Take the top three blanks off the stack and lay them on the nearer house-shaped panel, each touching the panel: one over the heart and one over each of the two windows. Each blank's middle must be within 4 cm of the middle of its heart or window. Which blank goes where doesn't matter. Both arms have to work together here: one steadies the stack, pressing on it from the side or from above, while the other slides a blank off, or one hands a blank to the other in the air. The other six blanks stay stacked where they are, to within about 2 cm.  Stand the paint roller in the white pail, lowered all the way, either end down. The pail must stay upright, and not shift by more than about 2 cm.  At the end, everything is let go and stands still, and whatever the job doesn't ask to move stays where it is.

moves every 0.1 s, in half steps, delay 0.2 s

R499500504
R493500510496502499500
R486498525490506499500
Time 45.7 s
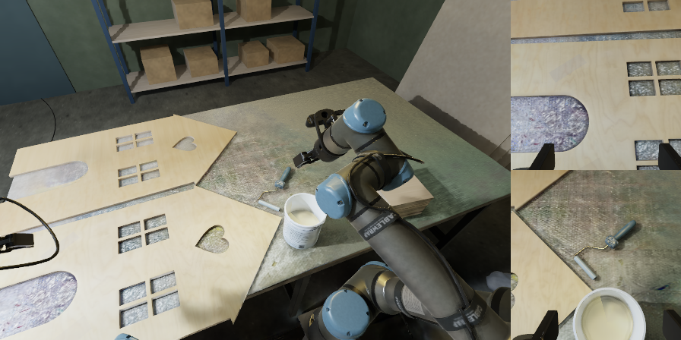C545 R540644405483587547594500535087 L349646333482587545594502533088

R478498539485508500500
R473502557481512501500
R467508569477514499500
R462516585471518498500
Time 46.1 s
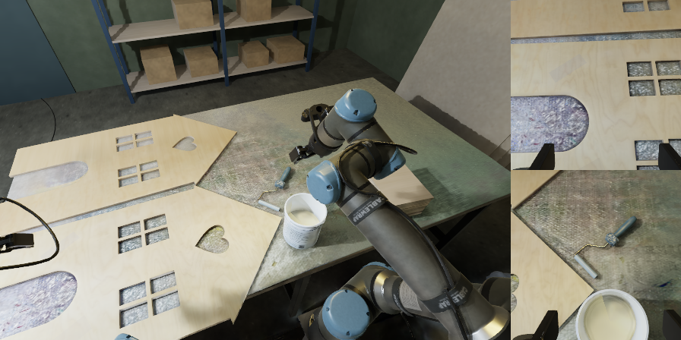C545 R536644411485590541595502531087 L349646333482587545594502533088

R461526597469518499500
R461542609465520500500
R466558621464524502500
R469574631462526501500
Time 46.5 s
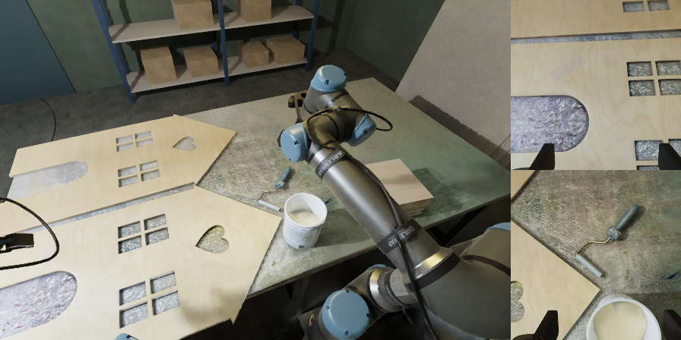C545 R530648425489596527598505521087 L349646333482587545594502533088

R478592637460528501500
R486612638458530500500
R497628635460530503500
R505642629462532503500
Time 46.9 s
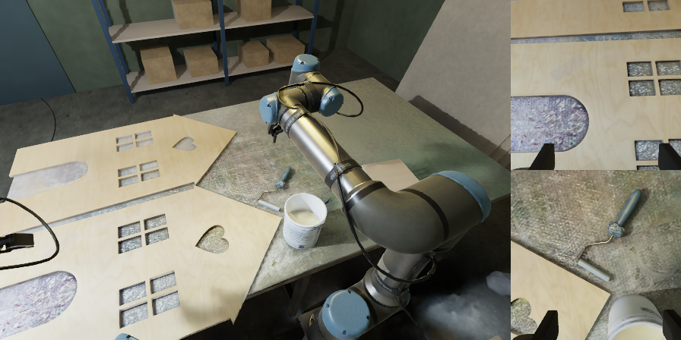C545 R525664452491600501600509501087 L349646333482587545594502533088

R516654622462532503500
R524664609462532501500
R530666595463530504500
R535664579466528502500
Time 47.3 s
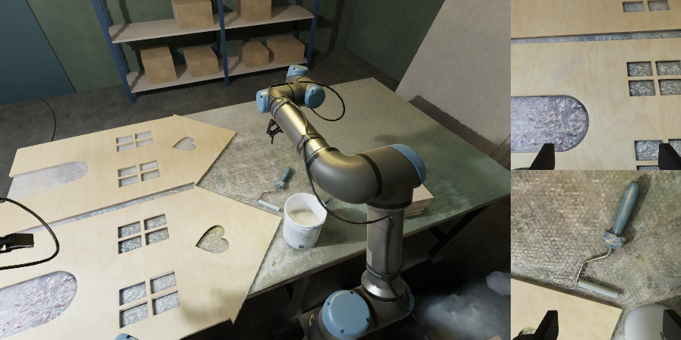C545 R526687471488598482598508482087 L349646333482587545594502533088

R537656565468526503500
R539642551472524502500
R534628539476522503500
R529606528480518503500
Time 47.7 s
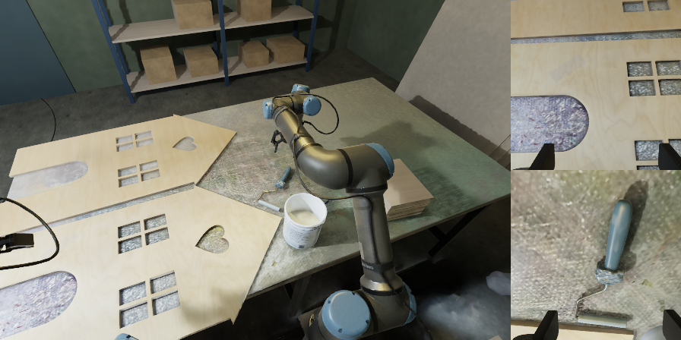C545 R532716485482592464593504464087 L349646333482587545594502533088

R521578519487512502500
R516548509492508500500
R507522504
R501506502
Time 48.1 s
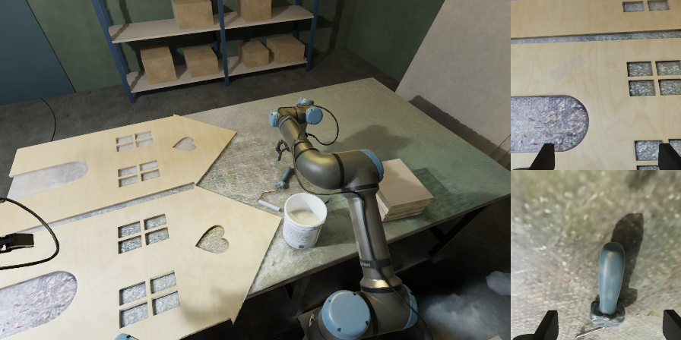C545 R538734490477587456589500454087 L349646333482587545594502533088

R502502501
hold
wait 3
R499508498500500500474
R497514495500498500474
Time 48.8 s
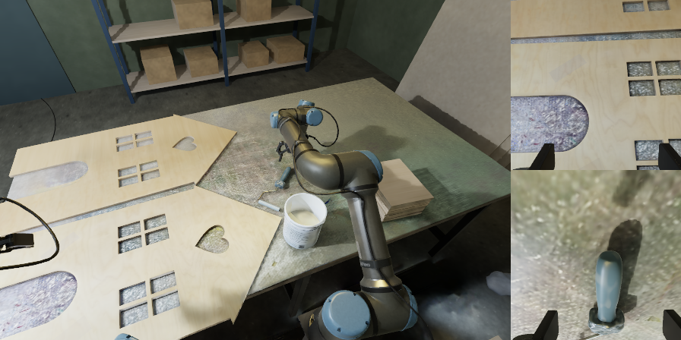C545 R538735490477586456588500453087 L349646333482587545594502533088

R495522488500498500475
R493520488500498500492
R494522486500498500488
R493520489502500501488
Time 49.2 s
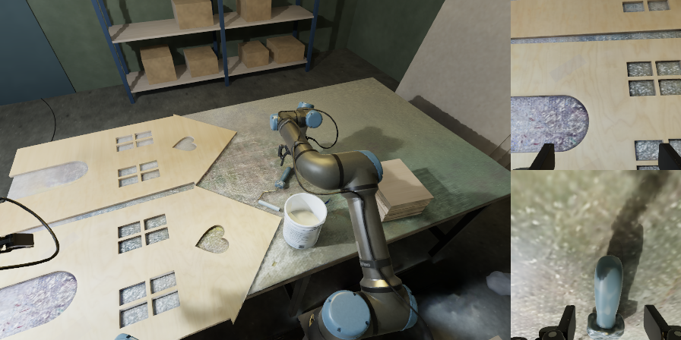C545 R538738489477586455589500454061 L349646333482587545594502533088

R491520487502500501489
R491520487
R491518487
R491520489
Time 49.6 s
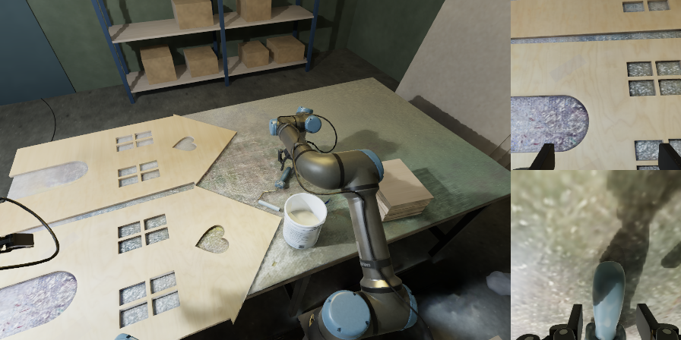C545 R537743486477587456589500454050 L349646333482587545594502533088

R491516489
R491516489
R493508494499500502460
R494502498499500502460
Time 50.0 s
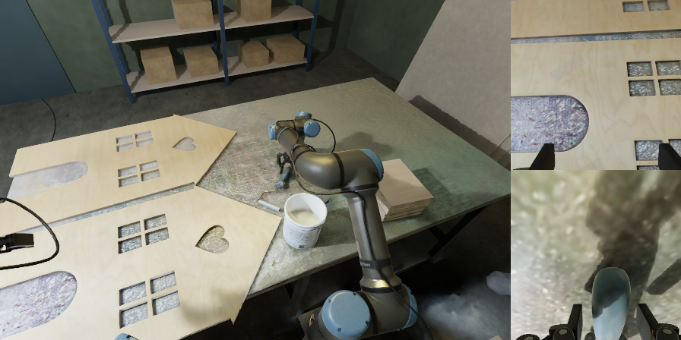C545 R536747485477587456589500454050 L349646333482587545594502533088

R498496501500500500460
R501500498500498500468
R500500500500498500471
R498498499500498500471
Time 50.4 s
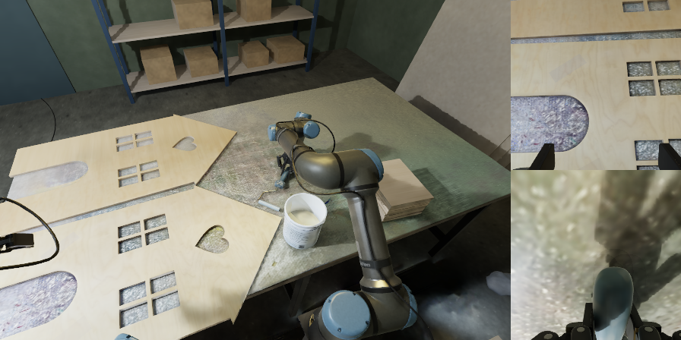C545 R535748484477587455589500454029 L349646333482587545594502533088

R498498499500500500471
hold
hold
hold
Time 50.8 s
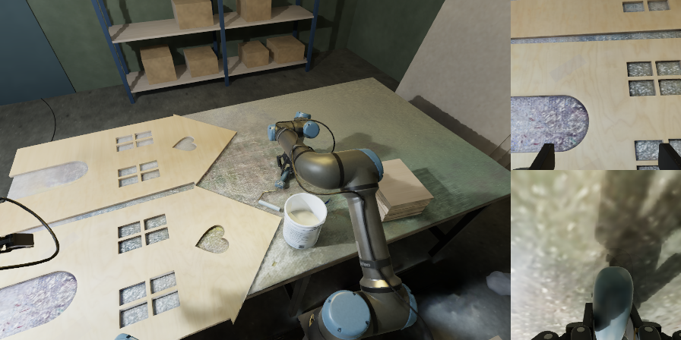C545 R535748484477586455589500454029 L349646333482587545594502533088

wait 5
R500486500
R500470500501502498490
R499434502508504494490
R501410502514506488490
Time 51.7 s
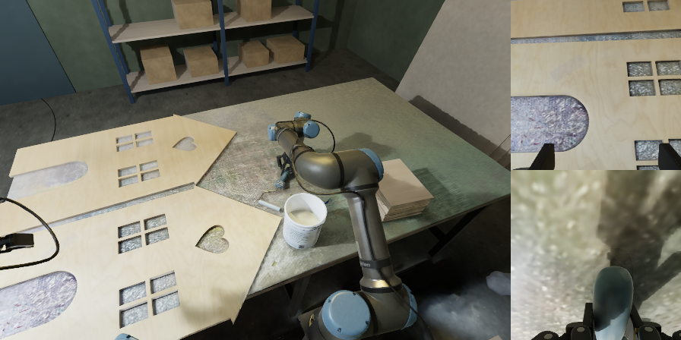C545 R535746484477586455589500454029 L349646333482587545594502533088

R499390502522508482490
R501386502526510476490
R501382502528512475490
R501380502529512473490
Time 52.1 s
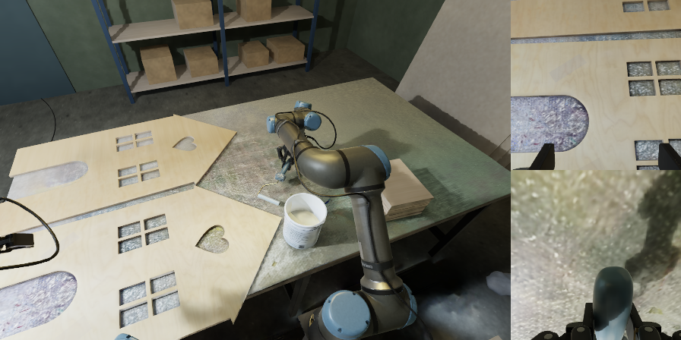C545 R535730484482592464587498451029 L349646333482587545594502533088

R501382502528512475490
R501382502529512473490
R501382504530512476490
R501382502531512474490
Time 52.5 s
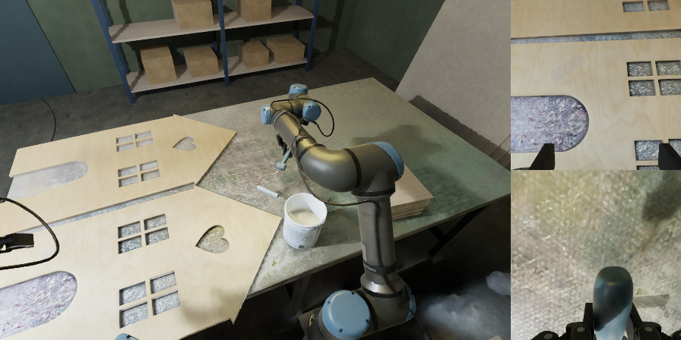C545 R536706485498599485582493443029 L349646333482587545594502533088

R501384502528512475490
R501390502526512476490
R499416502520510483490
R499440502516506488490
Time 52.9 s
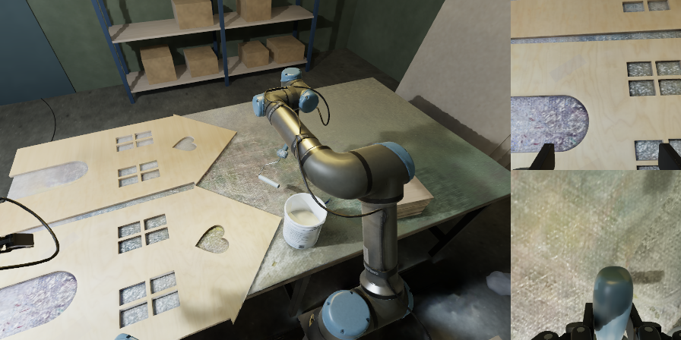C545 R536685485513599502576491435029 L349646333482587545594502533088

R499472502508502494490
R499488502
hold
hold
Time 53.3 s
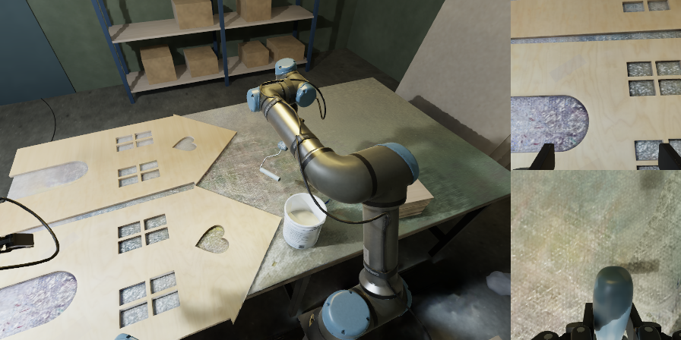C545 R536678485518598508574492433029 L349646333482587545594502533088

R497494489499502498490
R490472455500504492490
R484440406505510485490
R486414356509512476490
R499400322515516471490
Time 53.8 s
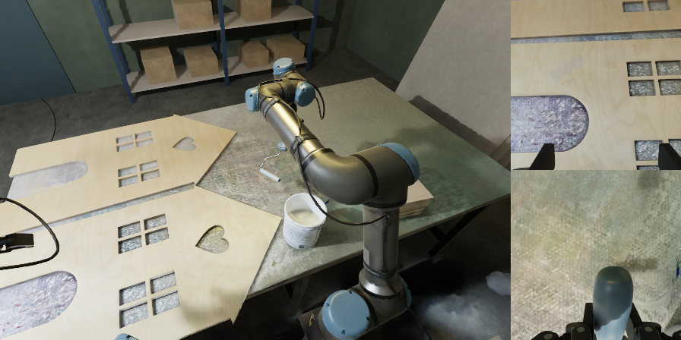C545 R535673478523597508572489431029 L349646333482587545594502533088

R517398303522514467490
R537402298528514469490
R556418310534512470490
R571436333537510473490
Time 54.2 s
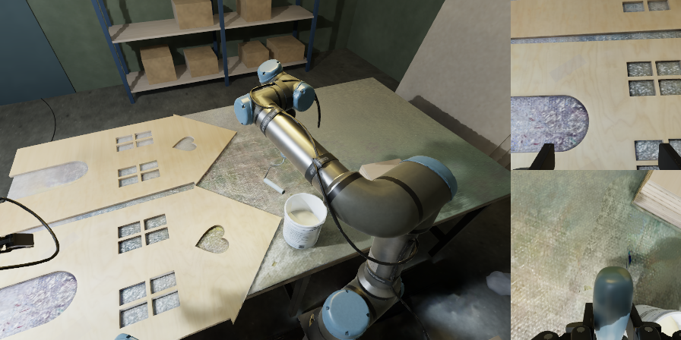C545 R536658449539591515564485424029 L349646333482587545594502533088

R577454362538506478490
R571470396534502483490
R557484427528500490490
R535494458519500493490
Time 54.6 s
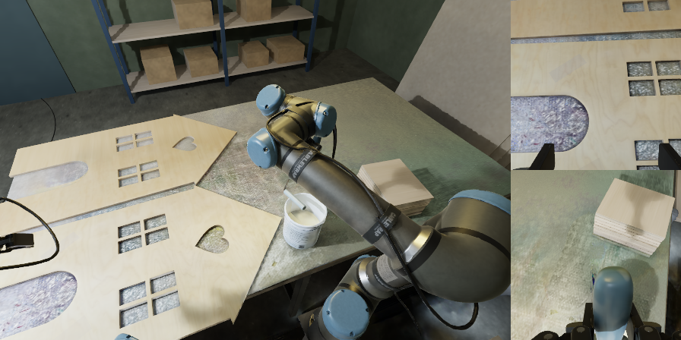C545 R548646420554578531558493419029 L349646333482587545594502533088

R516498482509500498490
R503500497
hold
hold
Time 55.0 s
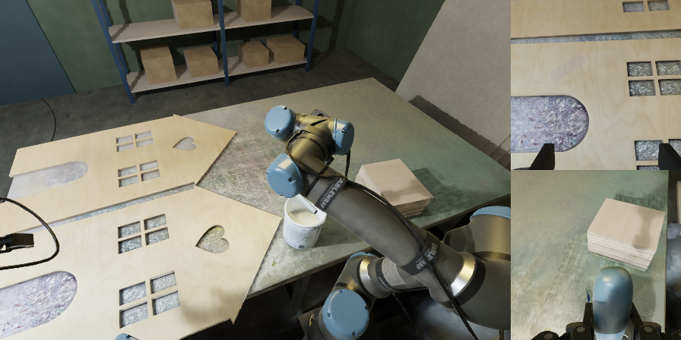C545 R554645412557572540558500418029 L349646333482587545594502533088

hold
R499530502
R499580502
R500602500
R501566498
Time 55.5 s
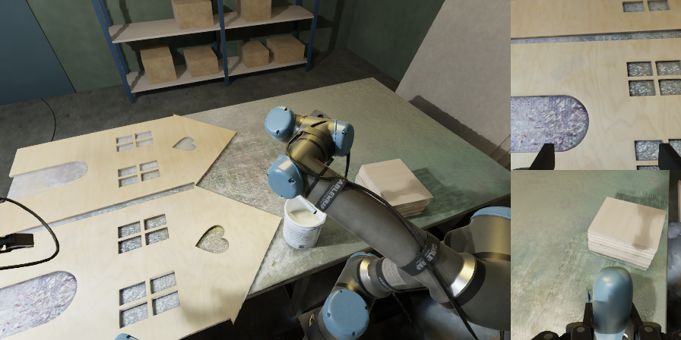C545 R554650413557572540557500418029 L349646333482587545594502533088

R501518498
hold
hold
hold
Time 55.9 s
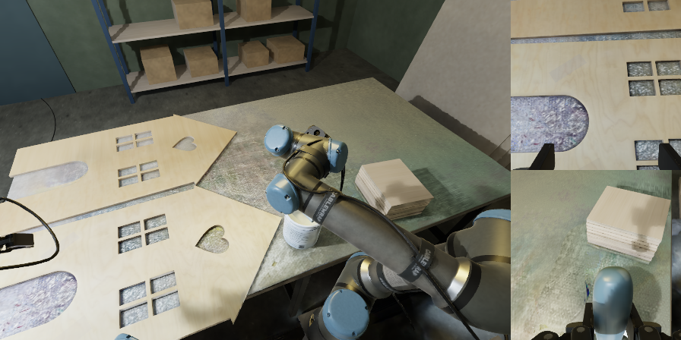C545 R555658412557572540557500418029 L349646333482587545594502533088

R495532503
R492608506
R497678503
R505668497
R507590496
R505524497
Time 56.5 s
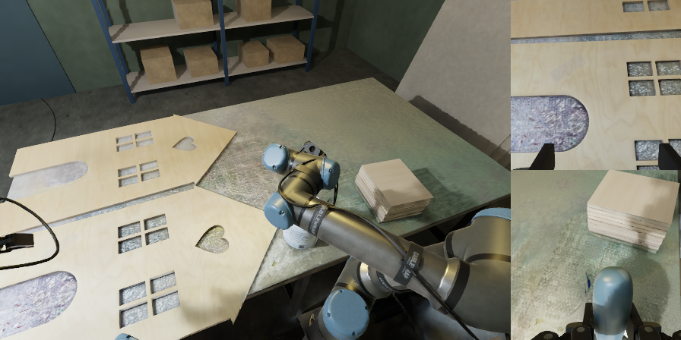C545 R554678413556572540557500418029 L349646333482587545594502533088

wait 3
R500508500
R500516500
R500526500
R500528500
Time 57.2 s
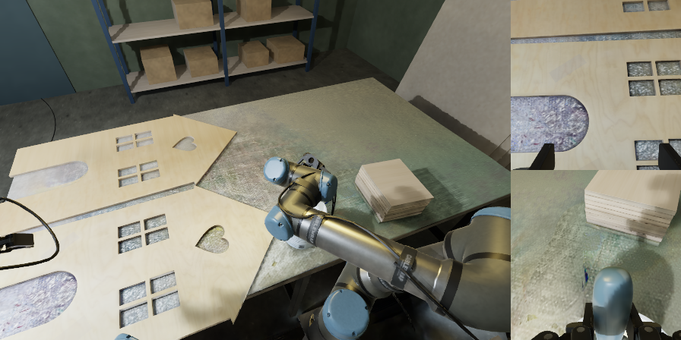C545 R554686413557572540557500418029 L349646333482587545594502533088

R500530500
R500528500
R500530500
R500530500501500498490
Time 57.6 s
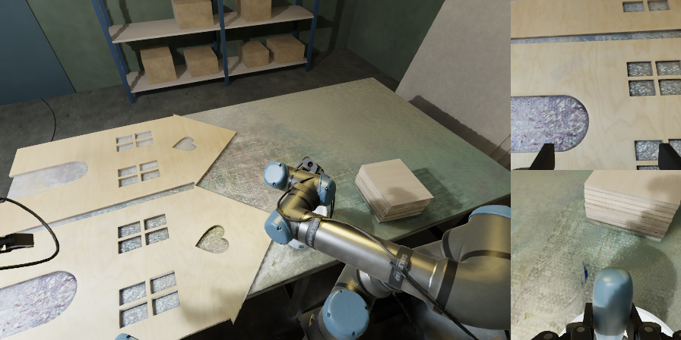C545 R554691413557572540557500418029 L349646333482587545594502533088

R500528500
R500524500
R500514500500500500531
R500506500500500500531
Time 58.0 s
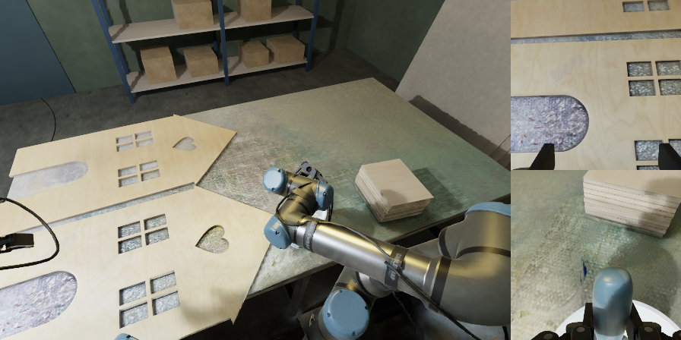C545 R555696412557572540557500418029 L349646333482587545594502533088

R499500502500500500531
R500500500500500500523
R495490496500500500537
R488478492500500500527
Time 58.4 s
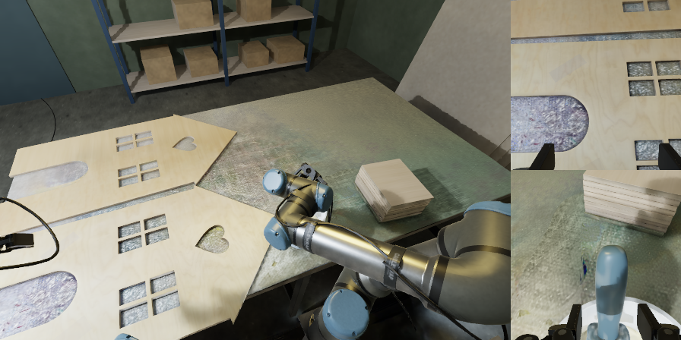C545 R555697412557572540557500418055 L349646333482587545594502533088

R474452484500500500527
R465436477500500500513
R465420477
R472418481
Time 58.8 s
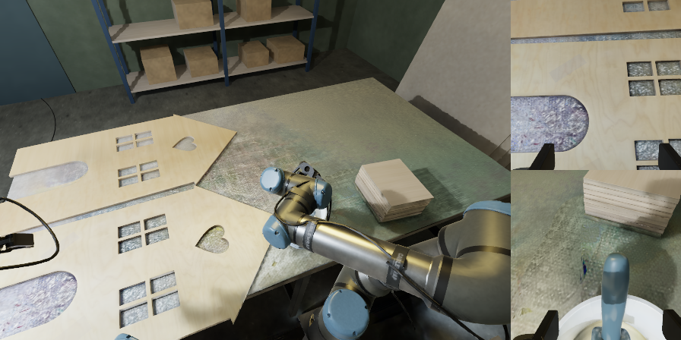C545 R551690410557572540557499418087 L349646333482587545594502533088

R484432491
R491450495
R498478499
R500490500
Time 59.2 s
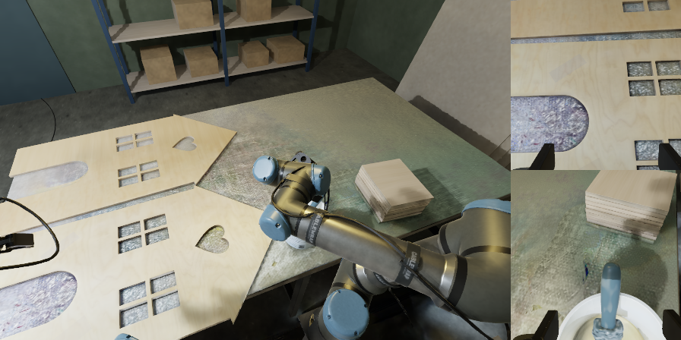C545 R548678408557572540557499418087 L349646333482587545594502533088

hold
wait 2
R505500506495504503500
R510500515489510507500
R515498527482516511500
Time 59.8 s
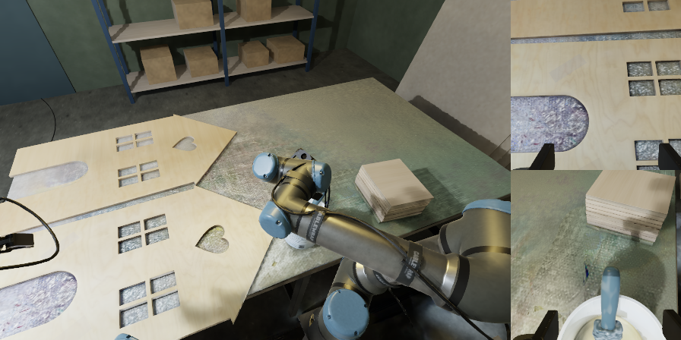C545 R548677408557572539557499418087 L349646333482587545594502533088

R520500539479520515500
R526500554475522520500
R533504570476522526500
R545504588476522532500
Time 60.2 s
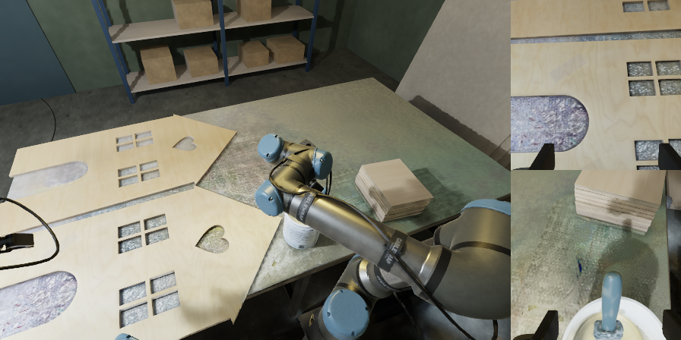C545 R551676414554581523548493412087 L349646333482587545594502533088

R560506606479522535500
R581508622484522539500
R604510633492520541500
R630512637498516541500
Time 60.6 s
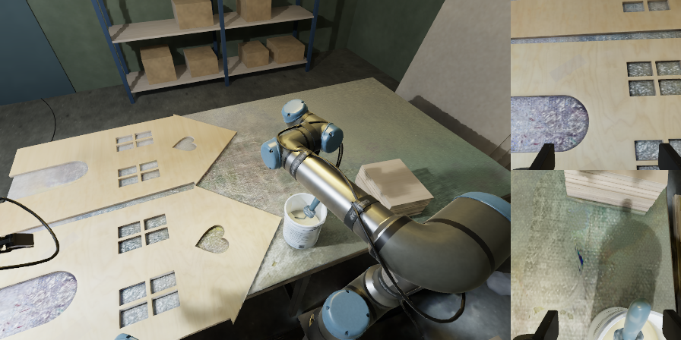C545 R559677429540591507538490408087 L349646333482587545594502533088

R656512636504514541500
R677512628512512537500
R694514614517510534500
R702514593519508527500
